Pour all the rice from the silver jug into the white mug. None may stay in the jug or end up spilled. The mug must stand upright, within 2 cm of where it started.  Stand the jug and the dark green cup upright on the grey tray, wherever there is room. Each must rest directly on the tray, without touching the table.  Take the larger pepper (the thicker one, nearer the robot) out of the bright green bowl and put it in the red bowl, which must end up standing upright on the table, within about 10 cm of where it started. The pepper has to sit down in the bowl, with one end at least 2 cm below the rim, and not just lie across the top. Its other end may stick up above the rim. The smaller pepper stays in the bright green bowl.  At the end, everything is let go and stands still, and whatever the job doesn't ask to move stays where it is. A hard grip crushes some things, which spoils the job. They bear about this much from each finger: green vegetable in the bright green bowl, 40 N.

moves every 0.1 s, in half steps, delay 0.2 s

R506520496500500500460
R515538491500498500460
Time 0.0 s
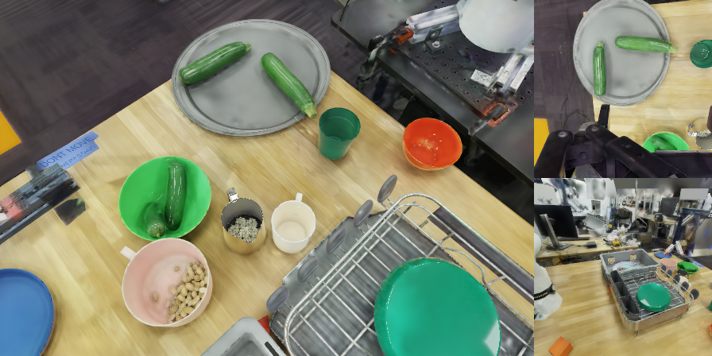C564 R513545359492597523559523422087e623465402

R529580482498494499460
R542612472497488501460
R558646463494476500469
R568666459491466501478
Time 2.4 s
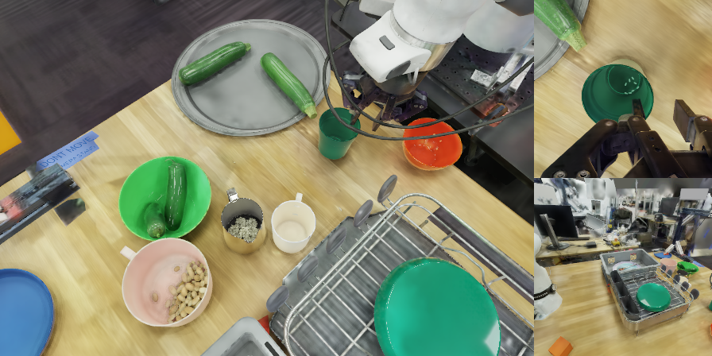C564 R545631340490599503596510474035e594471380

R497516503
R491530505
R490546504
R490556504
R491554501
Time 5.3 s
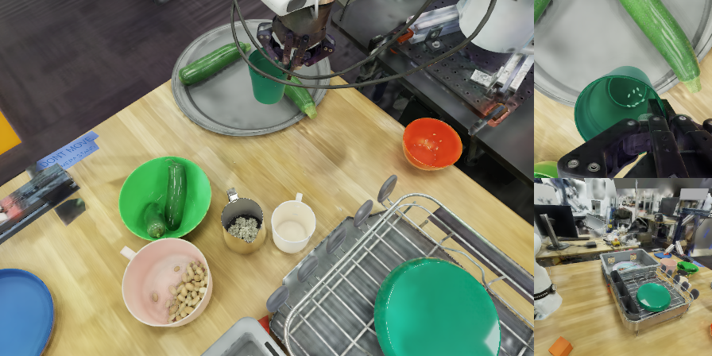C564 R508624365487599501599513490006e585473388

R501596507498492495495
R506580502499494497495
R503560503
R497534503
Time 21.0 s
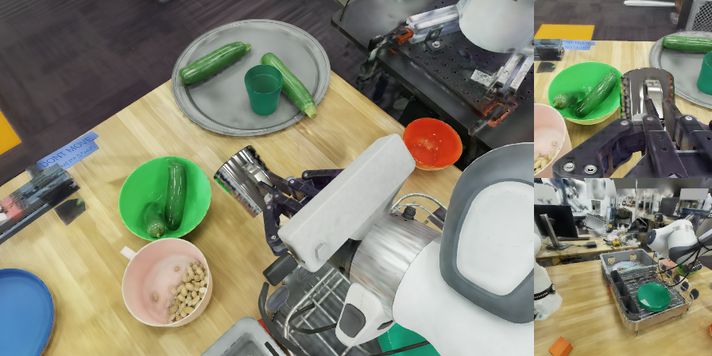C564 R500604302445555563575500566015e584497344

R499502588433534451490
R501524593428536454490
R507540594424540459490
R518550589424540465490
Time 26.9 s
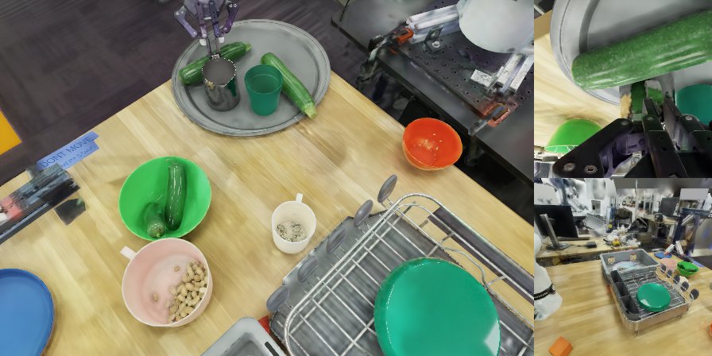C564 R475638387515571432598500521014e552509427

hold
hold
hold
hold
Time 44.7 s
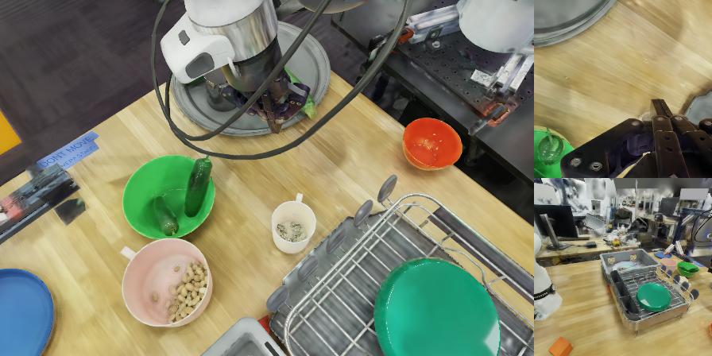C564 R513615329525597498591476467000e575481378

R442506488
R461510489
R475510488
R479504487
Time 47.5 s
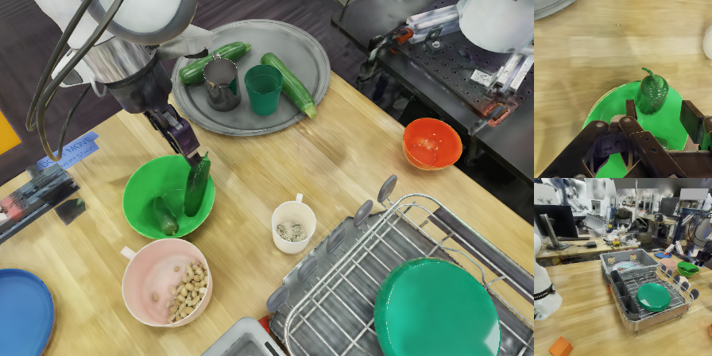C564 R470629320530593478561464429047e551510374

R487502488501510503500
R487500488501508503500
R491502490504508501500
R492504493504506501500
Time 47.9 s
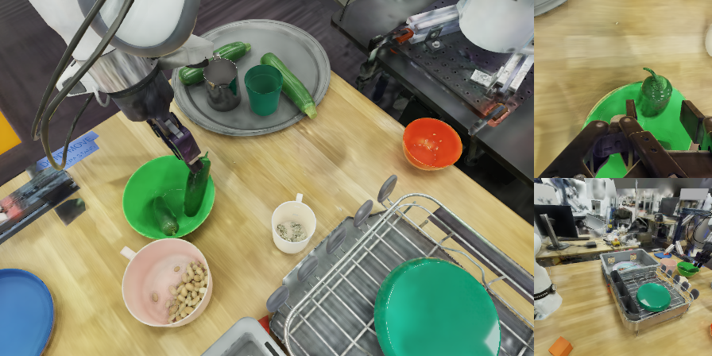C564 R470629319530593477560463429047e550512373

R493506495
R494508500
R497506503
R499504504
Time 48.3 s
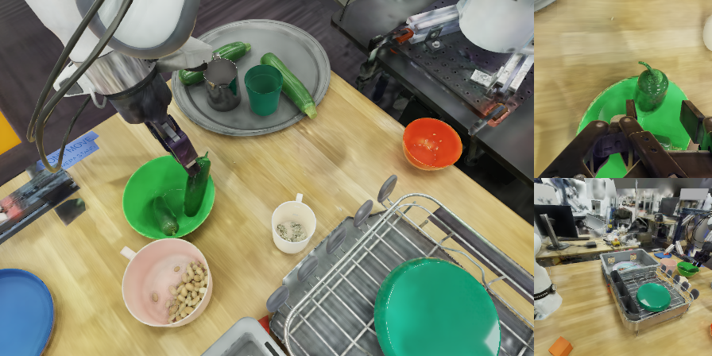C564 R469630318529593477557464426047e550512373

R499500504
R499498504
hold
hold
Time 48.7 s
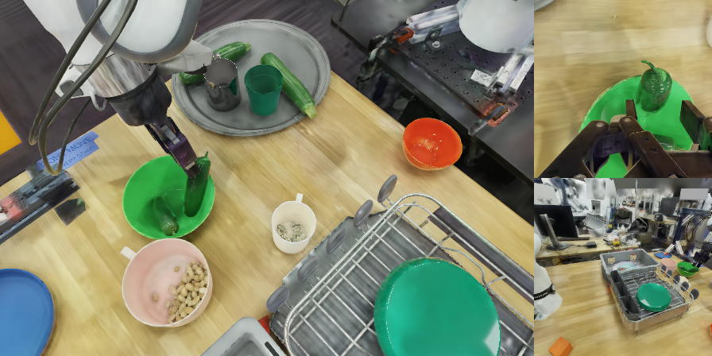C564 R469630318528593478558465426047e549512373

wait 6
R509518495498502499500
R513536490
R517556485
R520572482
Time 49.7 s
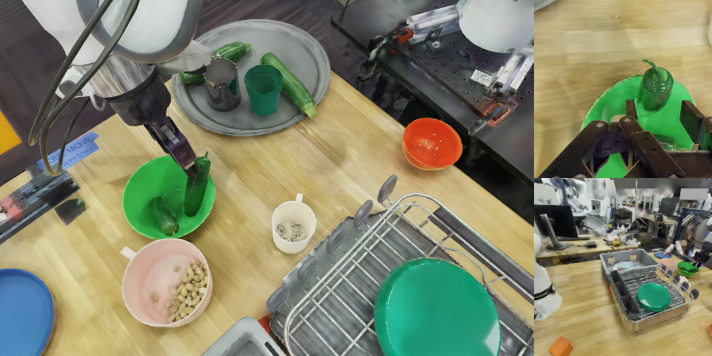C564 R469631318529593478558465426047e549514372

R519568484
R517556485
R510534491
R504514495
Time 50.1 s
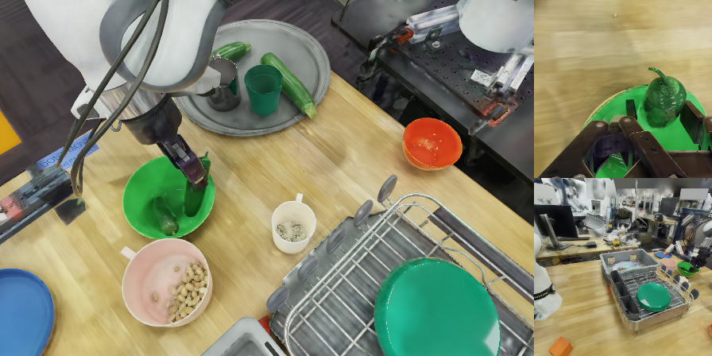C564 R472641316529593478558465426047e548517371

hold
hold
hold
hold
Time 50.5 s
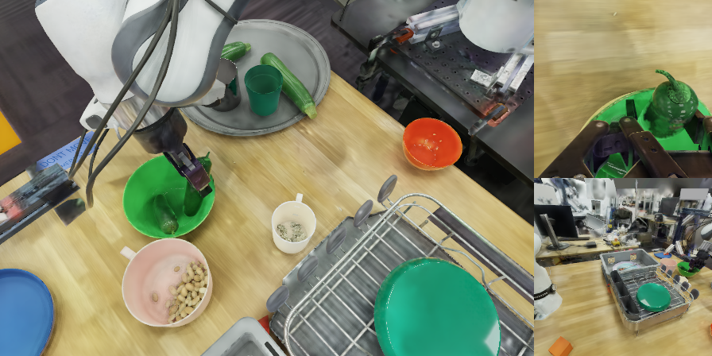C564 R472643315529593478558465426047e548519370

R504498500497502501460
R504498500498502499460
R506498500498500499460
R506496502498500499466
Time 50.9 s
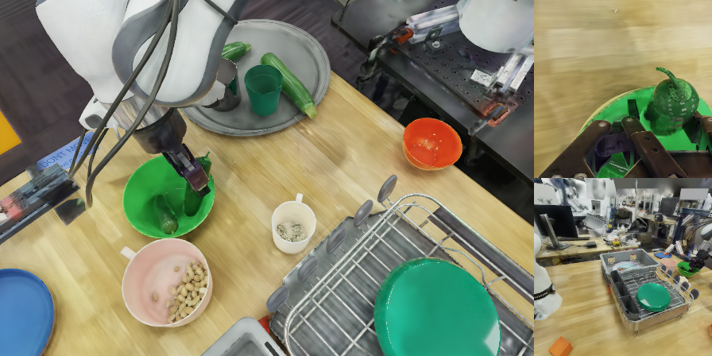C564 R472643315528593477557465426035e548518370

R506486502500500500468
R506476502500498500468
R503460503500498500468
R503446503
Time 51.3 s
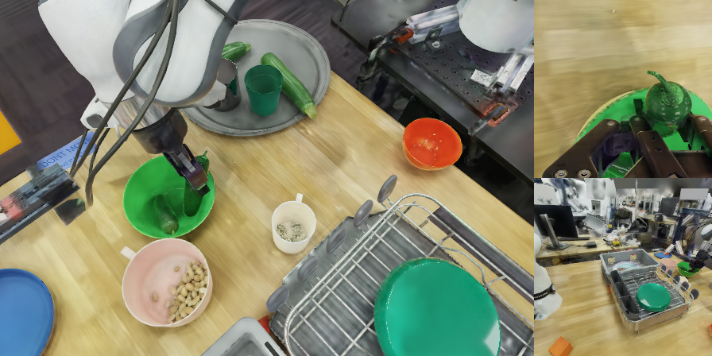C564 R472643315528593477557464426033e548518371

R505436504
R507428505
R511426504
R512424507
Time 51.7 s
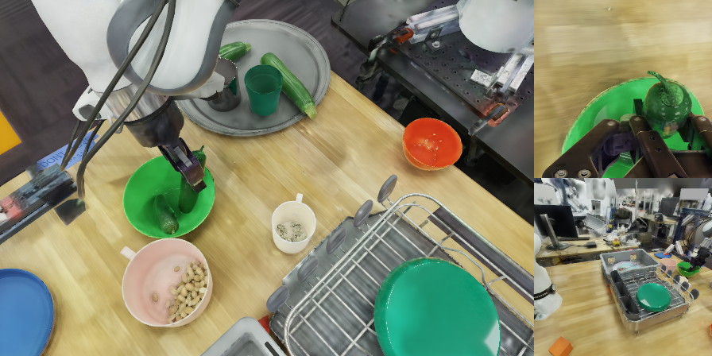C564 R471636314526594476558465426033e549514371

R512430507
R513436510
R513454510
R513472512
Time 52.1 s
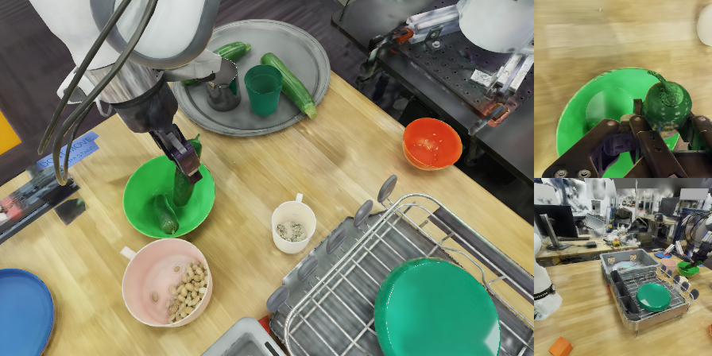C564 R471627314526593476558465427033e552509372

R511484511504500495490
R509492510504500495490
R508492507
R508492507
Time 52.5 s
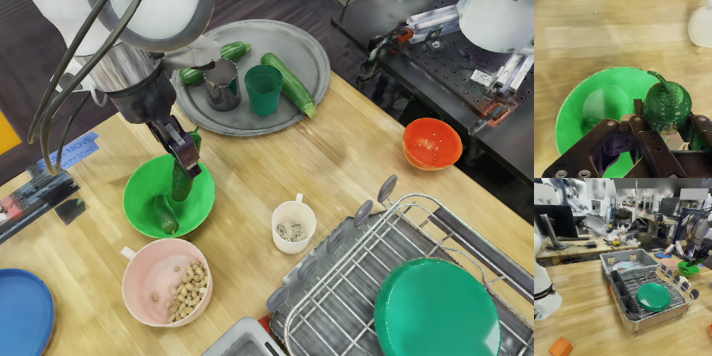C564 R471624314526593476558465427033e553507373

R503492508
R501492507
R498494506
R497498503
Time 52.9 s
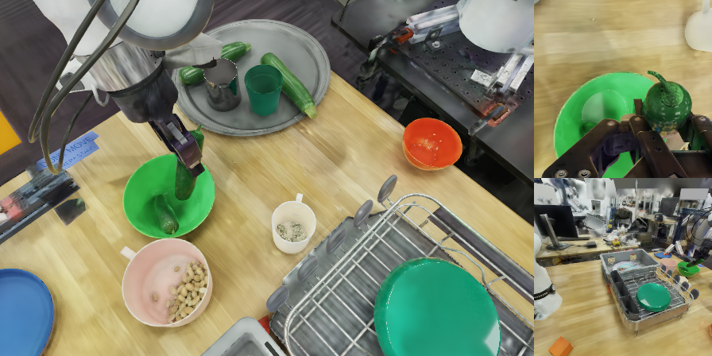C564 R473623315528593476557464426033e553506373

hold
R497504501
R498504499
R496504499
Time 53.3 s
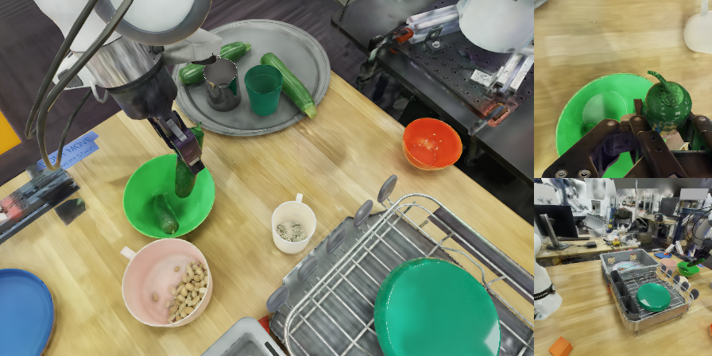C564 R473623315528593477557464426033e553506373

R497502497
R497502497
R497502497
R497502497
R497502497
R512500498499502502490
R525498502501504503490
R555494507502508505490
R581488513503510508490
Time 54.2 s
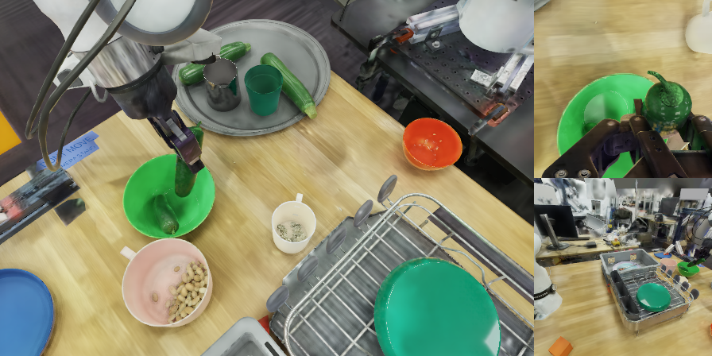C564 R473623315528593477557465425033e554504373

R614480522506514513490
R640472528505518515490
R661468535507522516490
R673468542507522516490
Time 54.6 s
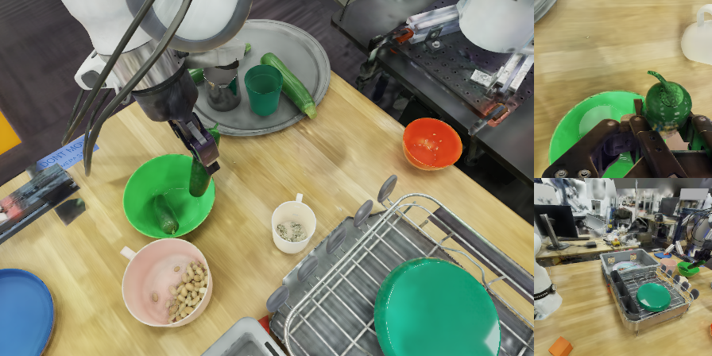C564 R484623316523595480554470421033e562495373

R677470548507524516490
R678474550506524517490
R675478553506524517490
R672480554508524518490
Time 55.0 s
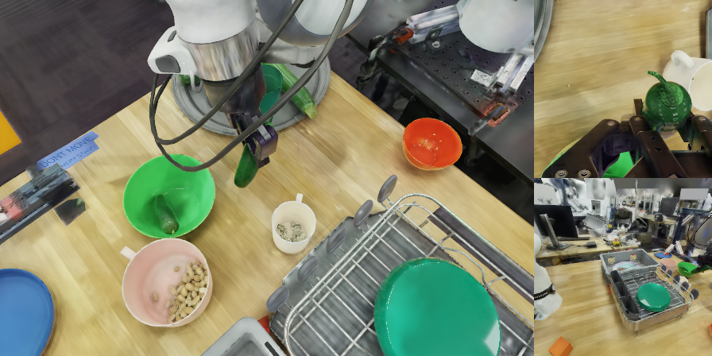C564 R503621318516597482549477416033e574483374

R670482556508524516490
R668484555508524516490
R662484557508522518490
R660486558510520519490
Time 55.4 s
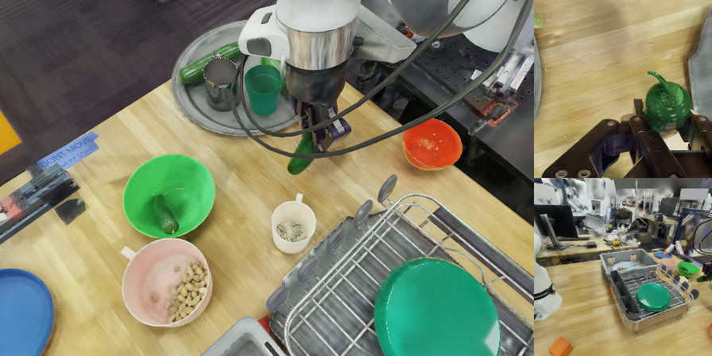C564 R526620323509599486541484410033e589474378

R657488559510520519490
R655490560510520519490
R647492557508518518490
R641496557507516516490
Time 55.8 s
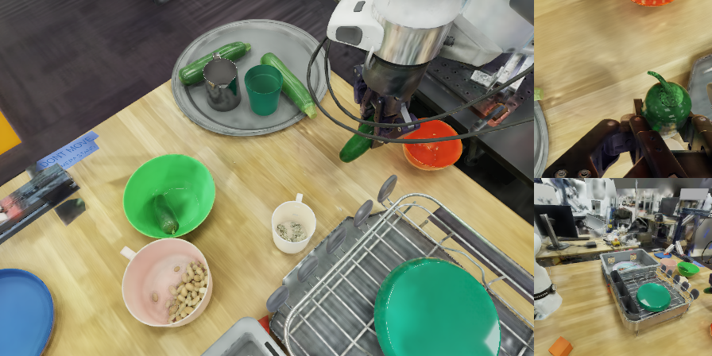C564 R549621327502600492533492406033e602469382

R620496551505512515490
R602498548503510514490
R574498541500508511490
R555500535498506510490
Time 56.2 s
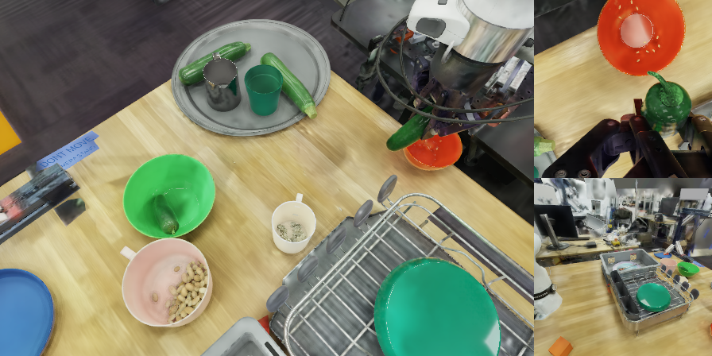C564 R568622332498600497527498404033e613466387

R544500531499504508490
R538504528497504507490
R540510534496502509490e633520465
R541518542498500510490e631524464
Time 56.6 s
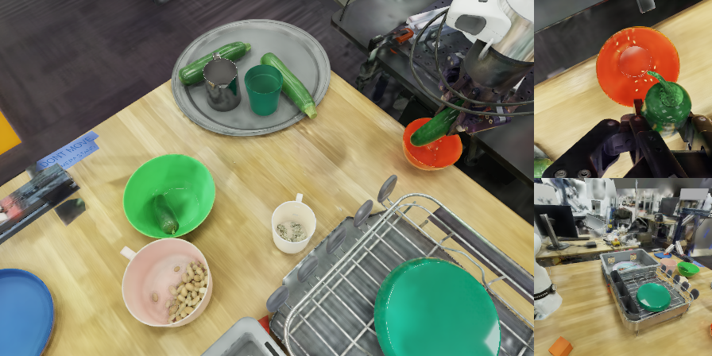C564 R578623332498600498524499403033e622466387

R533528548502498512490e586520459
R523538550504498510490e535514456
R502530548504498510490
R482516538501498509490
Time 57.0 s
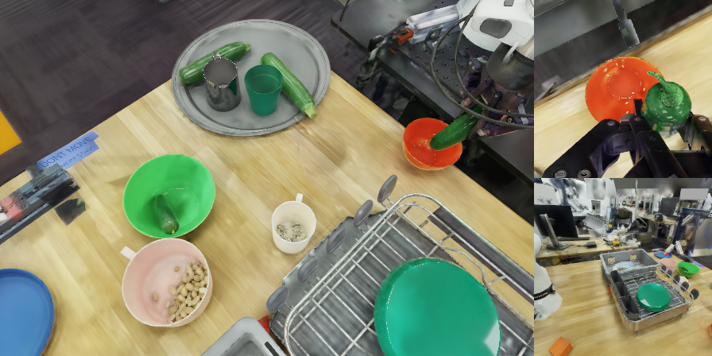C564 R587626333497600497523498403033e631468383

R477508530500498506490
R477506525
R479504526
R479504524
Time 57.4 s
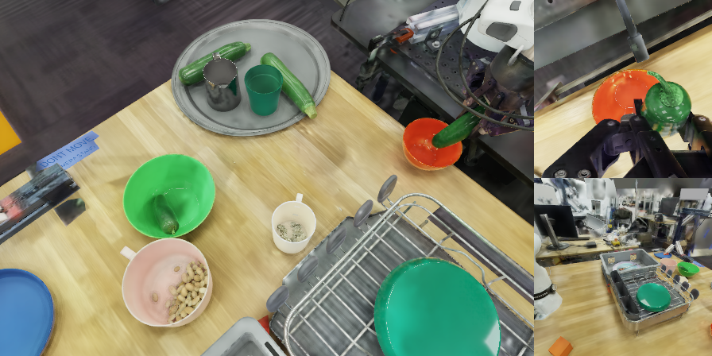C564 R588627335496600498523499403033e633468380

R485502522
R489502517
R494502509
hold
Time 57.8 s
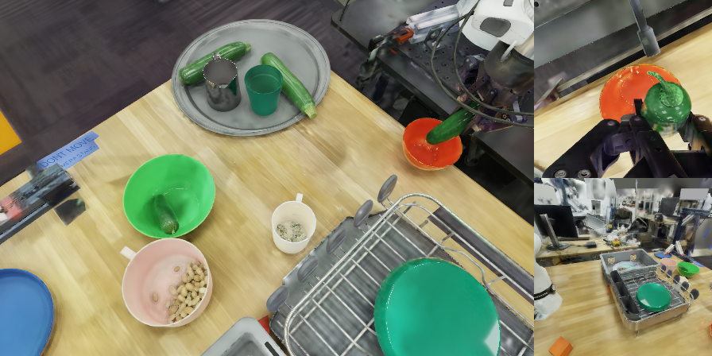C564 R585628338494600498524499403033e632468379

hold
hold
hold
hold
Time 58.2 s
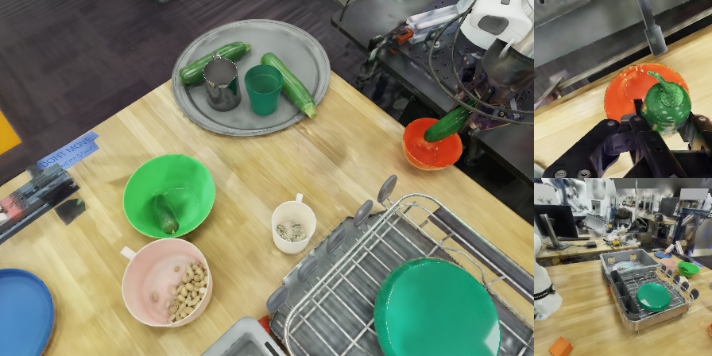C564 R585628338493600498525500403033e631469378

R501508498504500500490
R500518500508498501490
R499526497515496500490
R500530496520496499490
R501536492526496500490
R499542491533496503490
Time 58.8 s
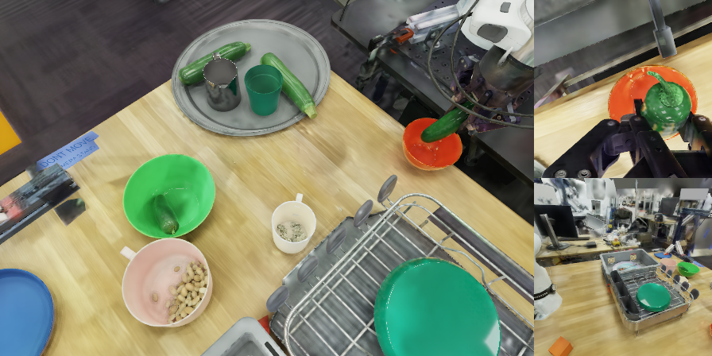C564 R585631339492600504529506404033e630470374

R499550497533496503490e562554400
R491558507532498506490
R486556514527500509490
R486554518521500506490
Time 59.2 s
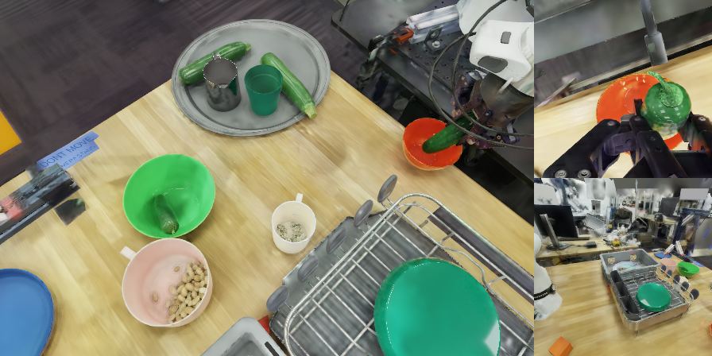C564 R587636336493599512532514406033e630473366

R487540516516500504490
R488526513512502503490
R490516509508502501490
R493510506506502500490
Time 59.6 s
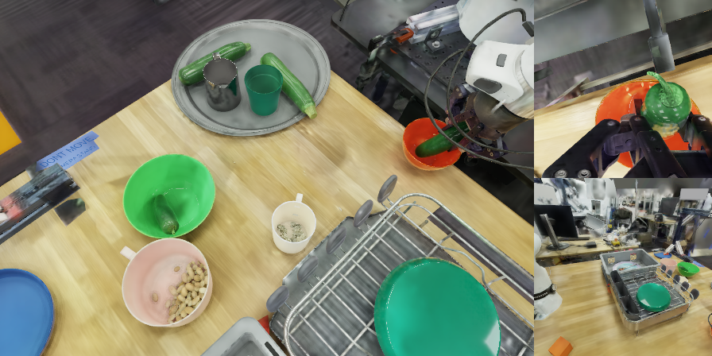C564 R585642338490598518532521408033e634478357

R496510505507502499490
R498508506506502500490
R498508506506500500490
R496506505
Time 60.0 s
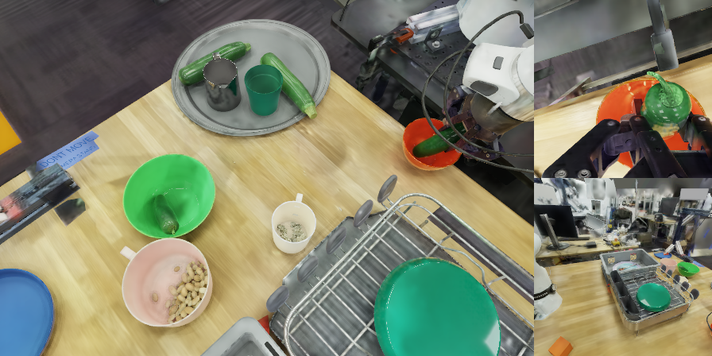C564 R585642338490598519532522408033e634479356

R499504504
hold
hold
hold
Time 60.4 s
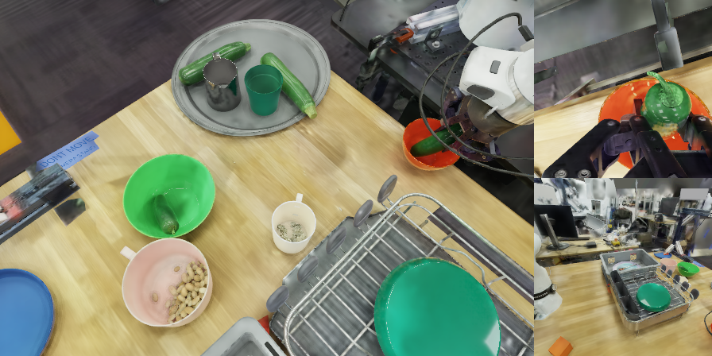C564 R584643338490597522531524408033e636480354

R504498500
hold
hold
hold
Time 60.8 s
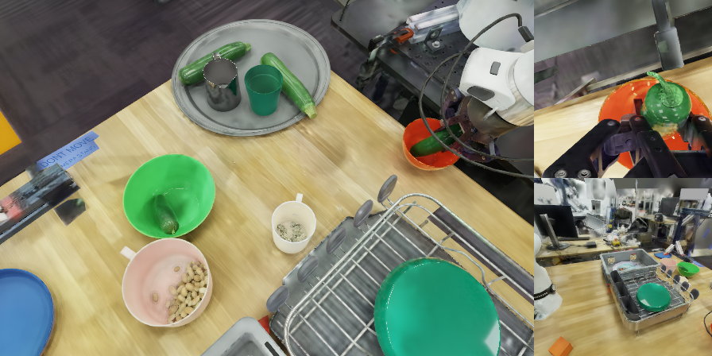C564 R585643338490597522532524408033e636481354

hold
hold
R499498502498502499514
R499498502498502499513
R499498502500502500513
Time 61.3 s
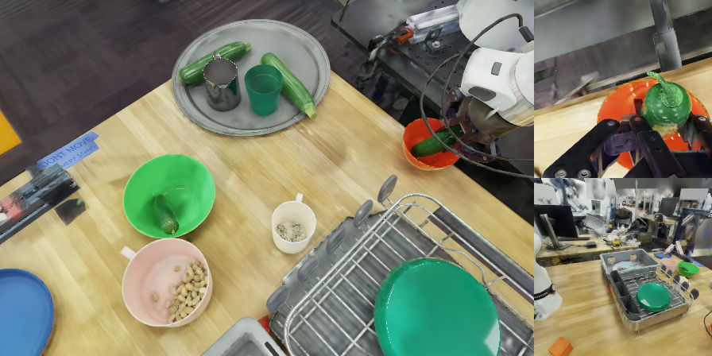C564 R585643338490597522532524408033e636481354

R500498500500500500507
hold
hold
R503482497
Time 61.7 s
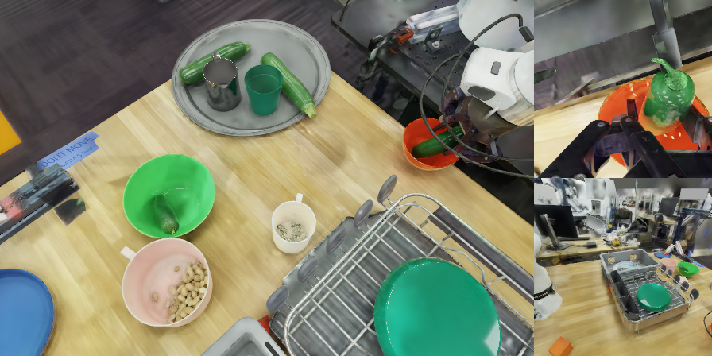C564 R585643338490597522531524408046e637481354

R505466493
R511448489
R518438488
R524432488
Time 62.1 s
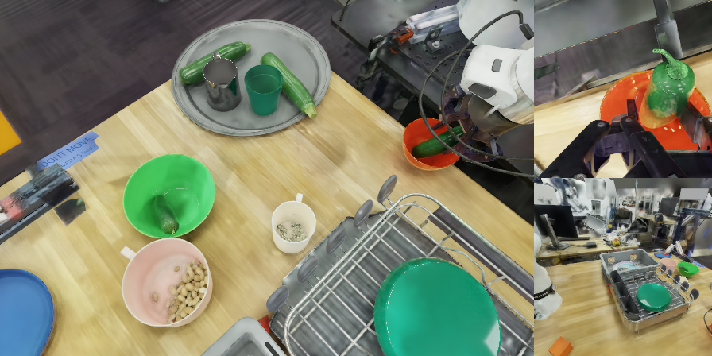C564 R583639337489597522532524408046e639479358

R525430491
R523420492
R519412490
R509416493
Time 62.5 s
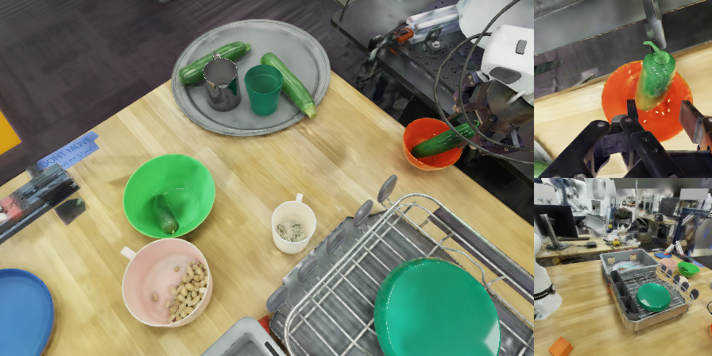C564 R586627334492598521532522408046e644474373

R495422496501500507500
R486442498503500510500
R483460500502500512500e569524528
R485476500501500509500e551522512
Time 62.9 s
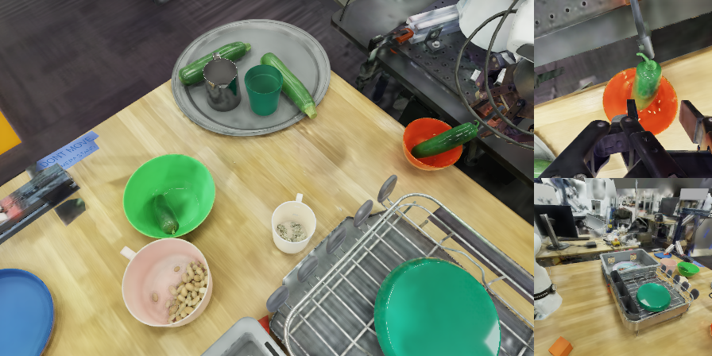C564 R589619334494598521532522408046e649473382

R487484499501500507500
R487488499
R490490498
R493492497
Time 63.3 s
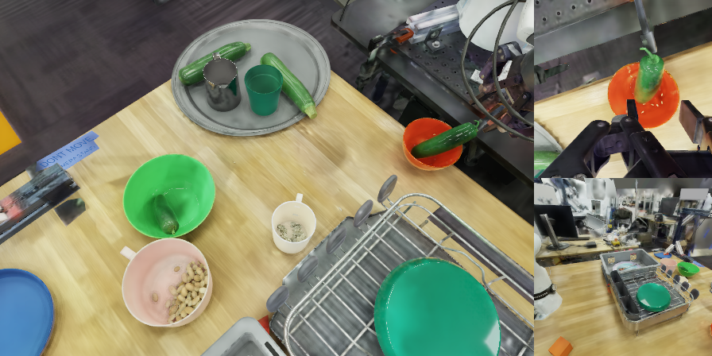C564 R588617334492597521531523408046e654474385

R495494496
R497496497
hold
hold
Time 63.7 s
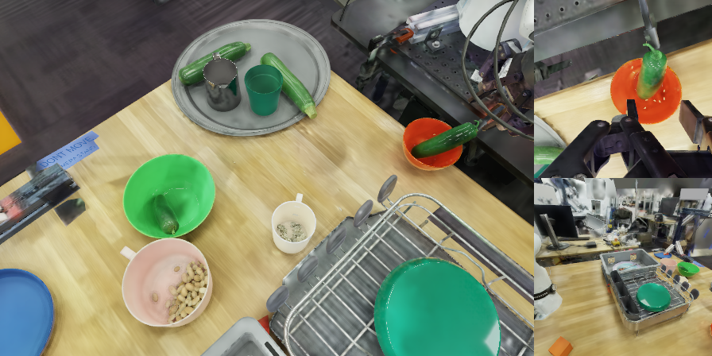C564 R587616334490597522532524408046e656475385

hold
hold
hold
hold
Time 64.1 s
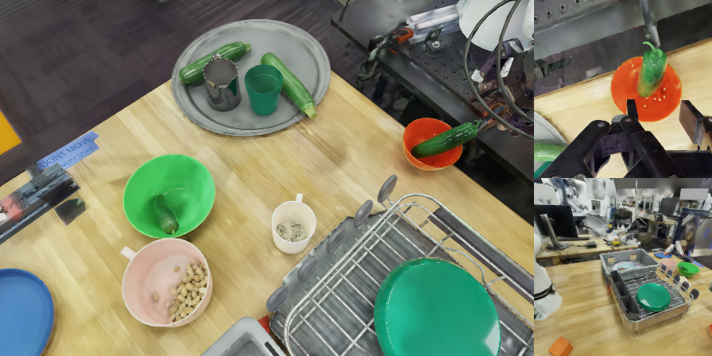C564 R587616334489597522532524408046e657476385

R503502499
R503504499
R503504499
R503502499
R503502497
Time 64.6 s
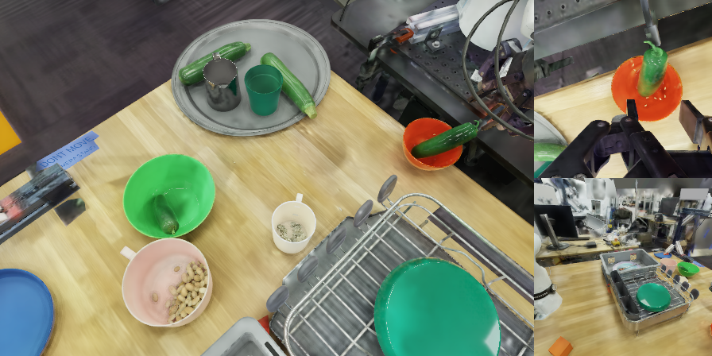C564 R586616334489597522531524408046e657476385

R503502497
R503502499
hold
hold
hold
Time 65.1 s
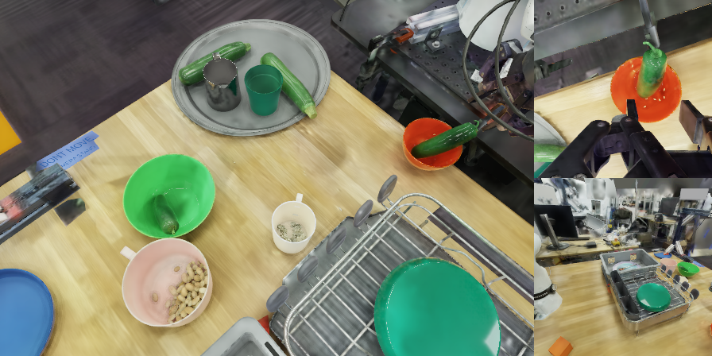C564 R587616334490597522532524408046e657476385

hold
hold
hold
hold
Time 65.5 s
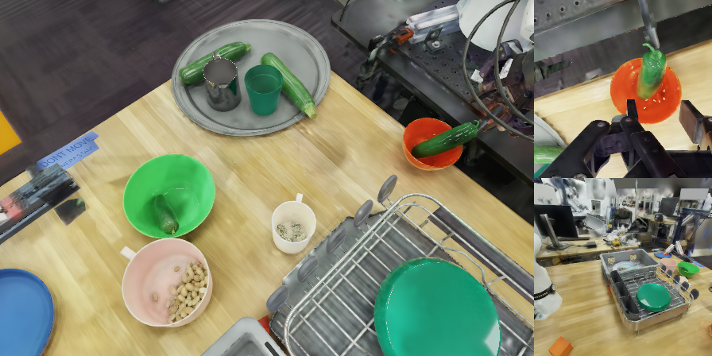C564 R587616334490597522532524408046e656476385

done
